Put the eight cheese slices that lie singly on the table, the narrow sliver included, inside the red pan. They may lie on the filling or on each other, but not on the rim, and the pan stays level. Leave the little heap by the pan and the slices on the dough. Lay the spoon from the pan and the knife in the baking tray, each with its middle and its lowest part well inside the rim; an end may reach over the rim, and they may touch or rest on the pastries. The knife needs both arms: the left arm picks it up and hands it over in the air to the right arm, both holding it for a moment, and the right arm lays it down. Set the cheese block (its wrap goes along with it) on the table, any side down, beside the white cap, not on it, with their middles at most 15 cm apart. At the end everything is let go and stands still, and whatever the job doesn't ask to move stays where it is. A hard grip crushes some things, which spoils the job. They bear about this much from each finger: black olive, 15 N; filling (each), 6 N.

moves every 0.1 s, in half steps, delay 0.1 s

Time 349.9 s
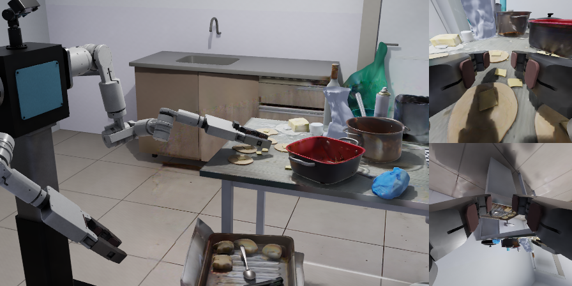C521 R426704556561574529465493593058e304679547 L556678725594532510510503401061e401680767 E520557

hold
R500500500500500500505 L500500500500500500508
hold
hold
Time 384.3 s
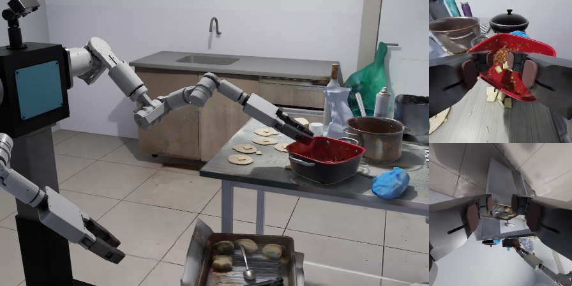C521 R425704555561574528465493594054e303679547 L589656678587547483479503402048e440647744 E520557

R500500500500500500506 L412484564500476498500
L412510568498482496500
L421548575498486496513
R500502500500500500506 L427568573500492498505
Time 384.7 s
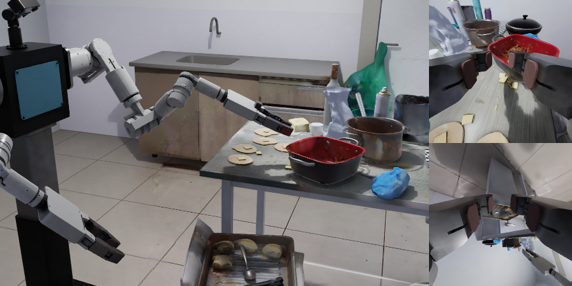C521 R425704555561574528466493594055e303679547 L571653692590544497496502400052e430658743 E520557

L431578573502494498500
L433578575500494496511
R500500500500500500505 L438582564e406566556
L446580558502498498500e409556554
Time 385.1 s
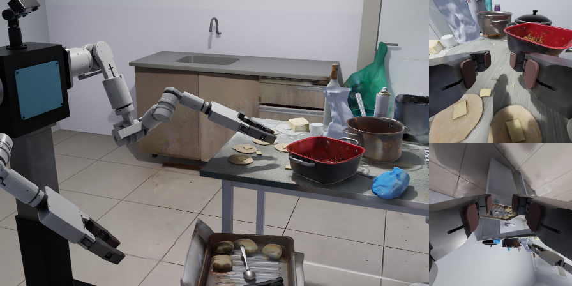C521 R425704555561574528466493594058e303679547 L557668707591541501501502400053e414673754 E520557

L463558541502498498507
L478540526
L491518511
L496506504500500500505
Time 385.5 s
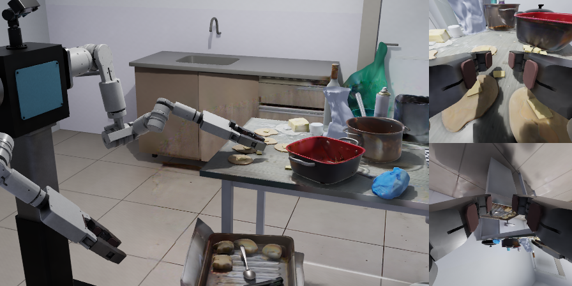C521 R426704556561574529465493593056e304679547 L550678715592540503502503400051e402680762 E520557

L500500500500500500505
hold
hold
L500500502500500500509
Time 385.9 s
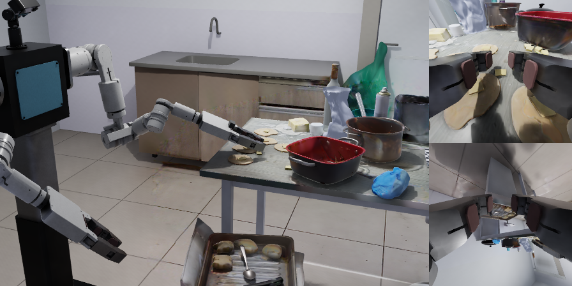C521 R426704556561574529465493593054e304679547 L550678716591540503502503400053e401680762 E520557

R500500500500500500505
hold
L500500500500500500508
R500500502500500500505
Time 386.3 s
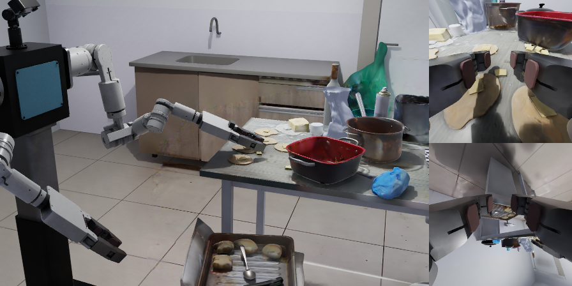C521 R426704556561574529465493593056e304679547 L550678716592540503502503400057e401680763 E520557

hold
L500500500500500500506
R500500500500500500506
hold
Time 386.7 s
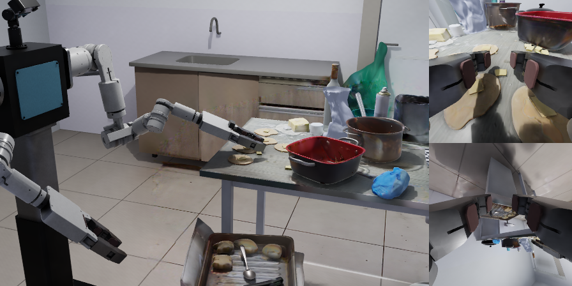C521 R426704556561574529465493593057e304679547 L550678716592540503502503400054e401680763 E520557

hold
R500500500500500500506 L500500500500500500507
hold
hold
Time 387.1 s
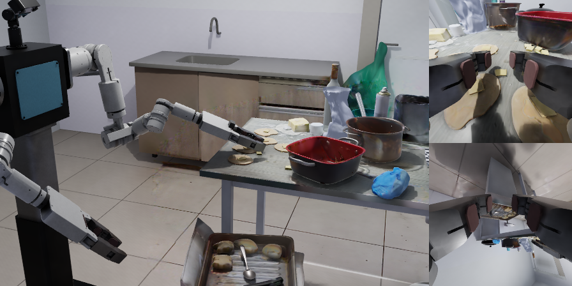C521 R426704556561574529465493593055e304679547 L550678716592540503502503400051e401680763 E520557

R500500500500500500506 L500500500500500500509
hold
hold
R500500500500500500505 L500502500500500500507
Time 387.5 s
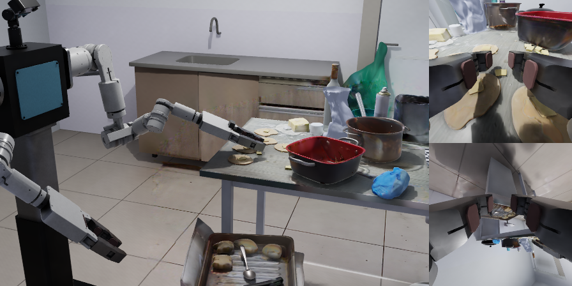C521 R426704556561574529465493593055e304679547 L550678716592540503502503400052e401680763 E520557

hold
hold
R500502500500500500505 L500500500500500500505
L500500500500500500505
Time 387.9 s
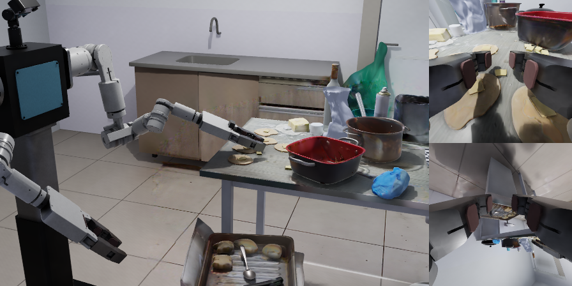C521 R426704556561574529465493593058e304679547 L550678716592540503502503400055e401680763 E520557

hold
hold
L500500500500500500508
hold
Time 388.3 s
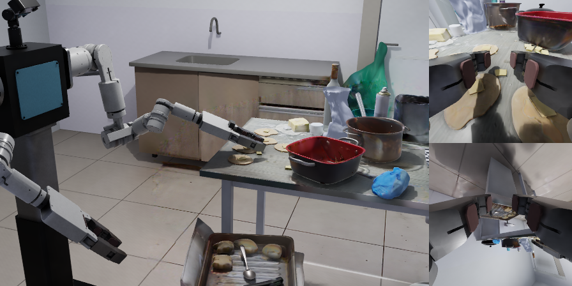C521 R426704556561574529465493593056e304679547 L550678716592540503502503400056e401680763 E520557

hold
L500500500500500500508
hold
hold
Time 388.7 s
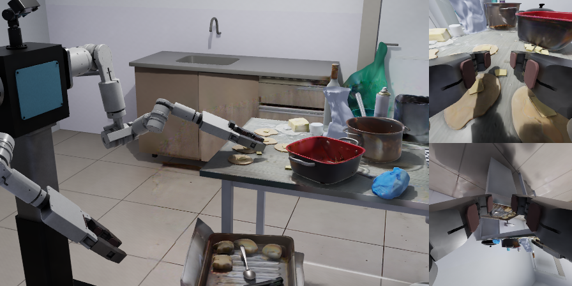C521 R426704556561574529465493593054e304679547 L550678716592540503502503400054e401680763 E520557

R500500500500500500505 L500500500500500500506
hold
hold
R500500500500500500506
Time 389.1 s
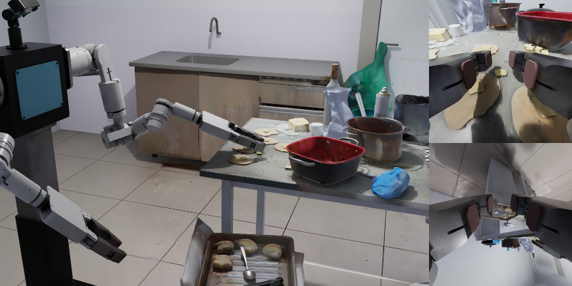C521 R426704556561574529465493593056e304679547 L550678716592540503502503400051e401680763 E520557

L500500500500500500507
hold
R500500500500500500505
L500500500500500500508
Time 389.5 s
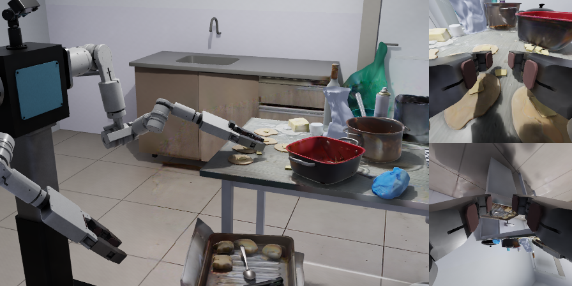C521 R426704556561574529465493593058e304679547 L550678716592540503502503400053e401680763 E520557

hold
R500500500500500500506
L500500500500500500507
hold
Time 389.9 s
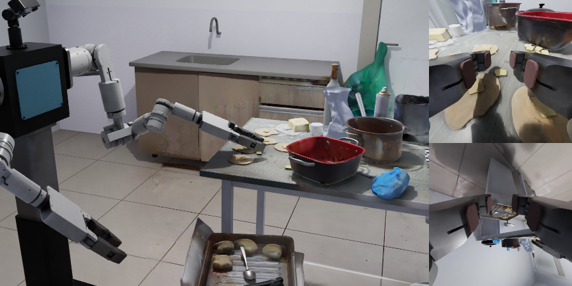C521 R426704556561574529465493593055e304679547 L550678716592540503502503400057e401680763 E520557

R500500500500500500505
L500500498500500500505
L500502498500500500505
hold
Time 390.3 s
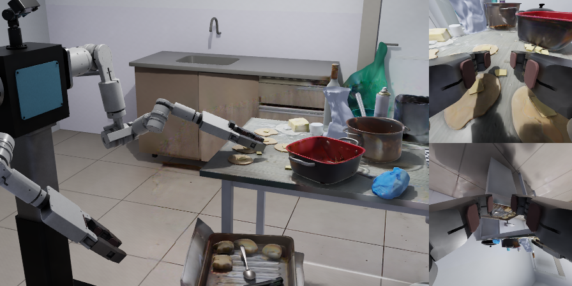C521 R426704556561574529465493593055e304679547 L550678716592540503502503400055e401680763 E520557

hold
L500500500500500500507
hold
hold
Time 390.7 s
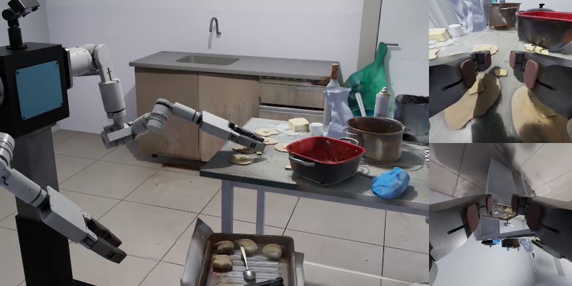C521 R426704556561574529465493593058e304679547 L550678716592540503502503400051e401680763 E520557

L500500500500500498509
hold
R500500500500500500505
L500498500500500500507
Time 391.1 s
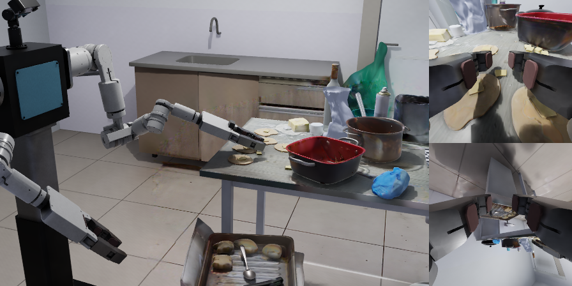C521 R426704556561574529465493593059e304679547 L550678716592539503502502400049e401680763 E520557

hold
R500500500500500500505
L500502500500500500505
hold
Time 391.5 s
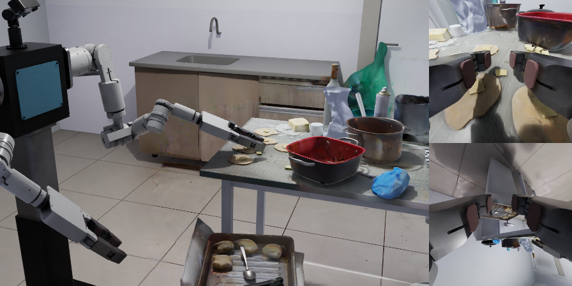C521 R426704556561574529465493593054e304679547 L550678716592540503502503400056e401680763 E520557

R500500500500500500506
hold
L500506498500500500507
L498512498
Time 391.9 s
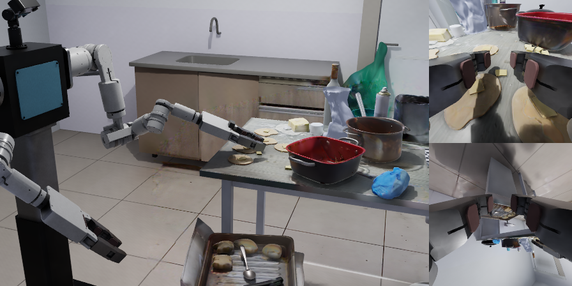C521 R426704556561574529465493593055e304679547 L550678716592540503502503400056e401680763 E520557

L498514498
L498516496500500500509
L498516498
L498516500
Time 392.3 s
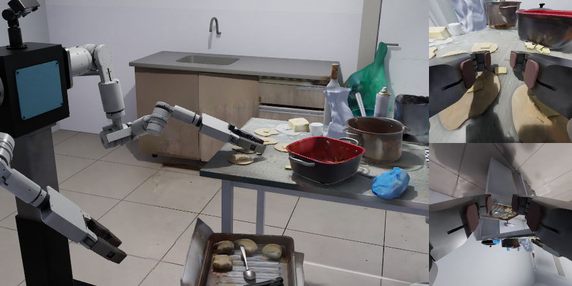C521 R426704556561574529465493593058e304679547 L550681716592539503502503400053e399681763 E520557

L500514500500500500507
L500514502
L500512500
L500512500500500500505
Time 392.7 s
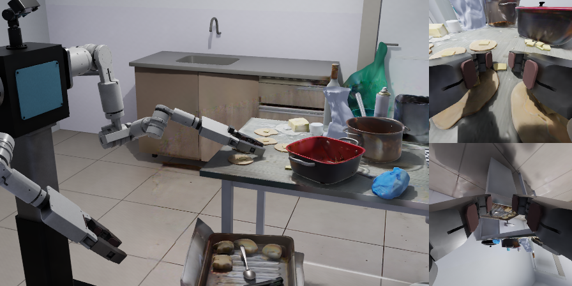C521 R426704556561574529465493593057e304679547 L549683715592539503502502400052e398681764 E520557

L500506500
L498502502
L500502500500500500505
Le496502492
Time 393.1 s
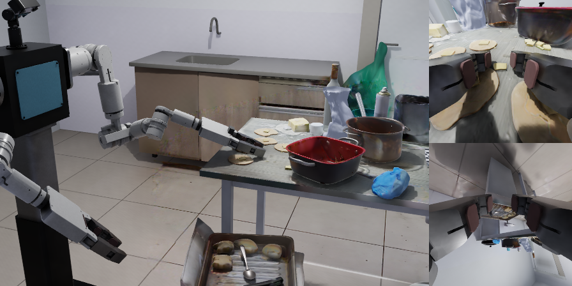C521 R426704556561574529465493593054e304679547 L549684715592539503502503400055e397681764 E520557

R500500500500500500505
L498502502500500502505
hold
R500500500500500500507 L500500500500500500505
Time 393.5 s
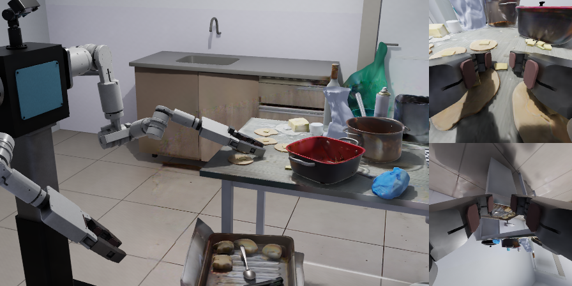C521 R426704556561574529465493593055e304679547 L549684715592539503502503400054e397681764 E520557

hold
hold
R500502500500500500505
hold
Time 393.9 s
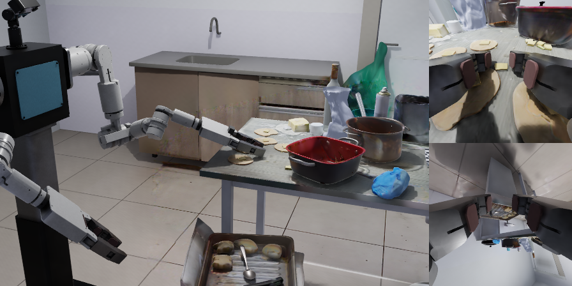C521 R426704556561574529465493593058e304679547 L549684715592539503502503400054e397681764 E520557

hold
R500500500500500500505
hold
hold
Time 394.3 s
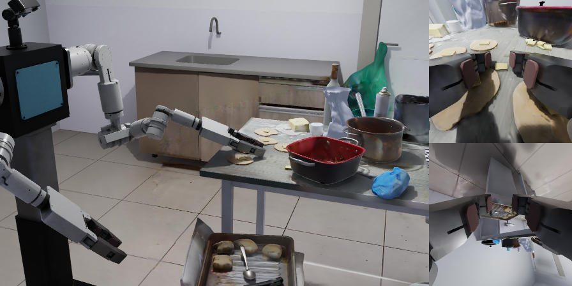C521 R426704556561574529465493593055e304679547 L549684715592539503502503400054e397681764 E520557

R500500500500500500505
hold
hold
hold
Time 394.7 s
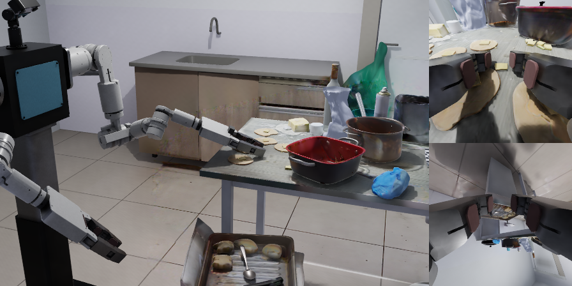C521 R426704556561574529465493593055e304679547 L549684715592539503502503400054e397681764 E520557

hold
hold
hold
hold
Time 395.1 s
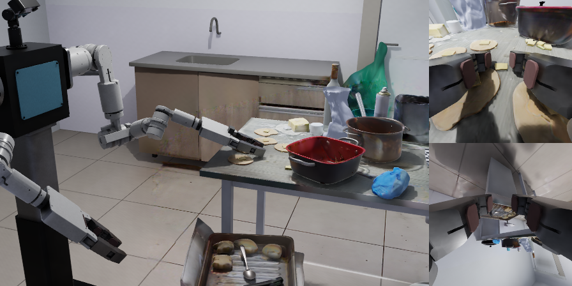C521 R426704556561574529465493593057e304679547 L549684715592539503502503400054e397681764 E520557

hold
hold
R500500500500500500505
hold
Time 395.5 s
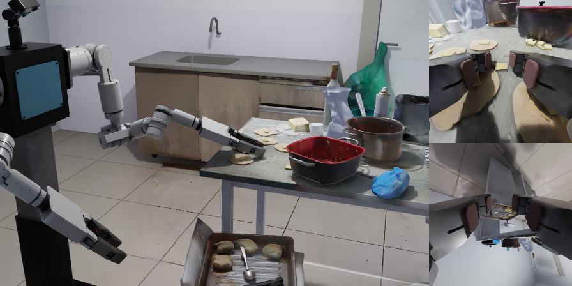C521 R426704556561574529465493593058e304679547 L549684715592539503502503400054e397681764 E520557

hold
R500500500500500500505
hold
hold
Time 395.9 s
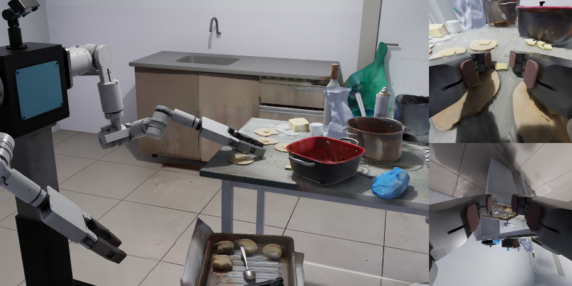C521 R426704556561574529465493593054e304679547 L549684715592539503502503400054e397681764 E520557

R500500500500500500506
hold
hold
R498500500500500500506
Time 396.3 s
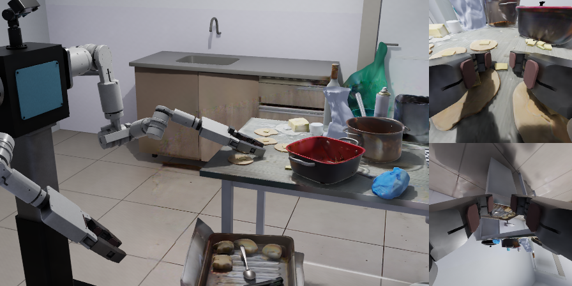C521 R426704556561574529465493593055e304679547 L549684715592539503502503400054e397681764 E520557

hold
hold
hold
hold
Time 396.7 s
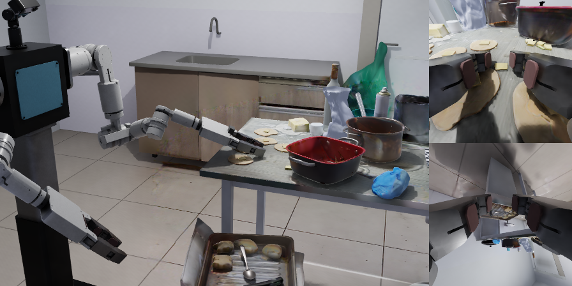C521 R426704556561574529465493593058e304679547 L549684715592539503502503400054e397681764 E520557

hold
hold
hold
hold
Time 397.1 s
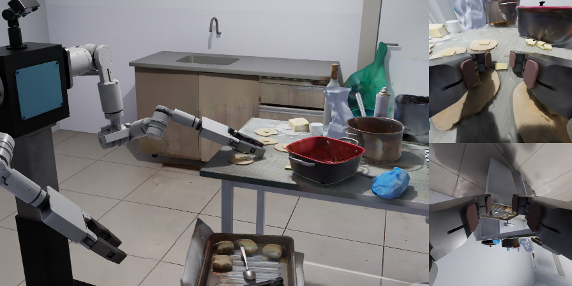C521 R426704556561574529465493593056e304679547 L549684715592539503502503400054e397681764 E520557

hold
hold
hold
hold
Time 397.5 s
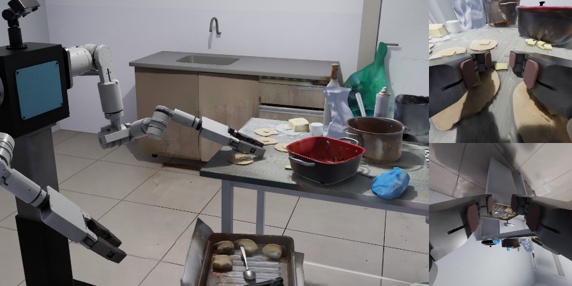C521 R426704556561574529465493593054e304679547 L549684715592539503502503400054e397681764 E520557

hold
hold
hold
R500502500500500500505
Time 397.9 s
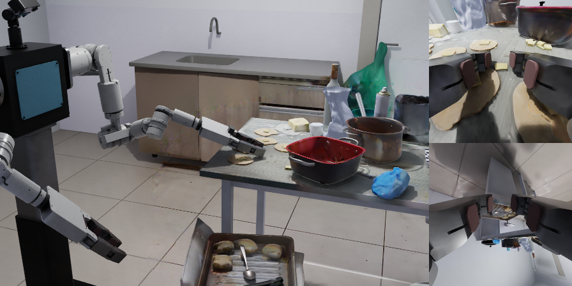C521 R426704556561574529465493593056e304679547 L549684715592539503502503400054e397681764 E520557

hold
hold
R500500500500500500506
hold
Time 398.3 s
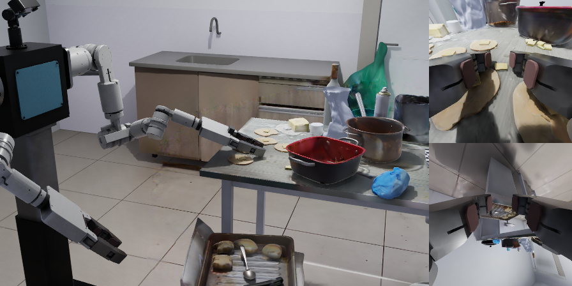C521 R426704556561574529465493593058e304679547 L549684715592539503502503400054e397681764 E520557

L500500500500500500480
R500500500500500500506 L500500498500500500480
L500500500500500500510
hold
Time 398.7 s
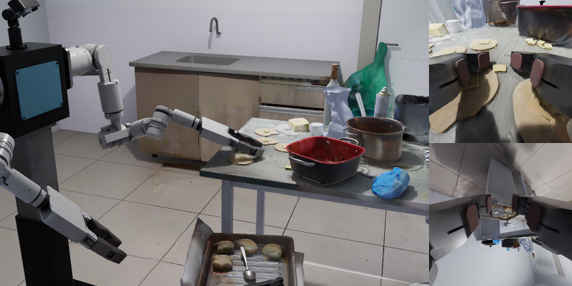C521 R426704556561574529465493593055e304679547 L549684715592539503502503400032e397681764 E520557

R500500500500500500505 L502500500500500500508
hold
hold
L500500500500500500505
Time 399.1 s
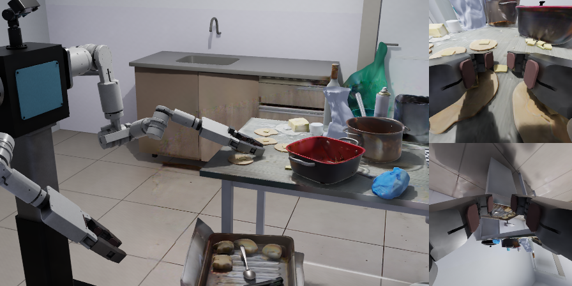C521 R426704556561574529465493593055e304679547 L550684715592539503502503400034e397681764 E520557

hold
L500500500500500500505
L500500500500500500506
hold
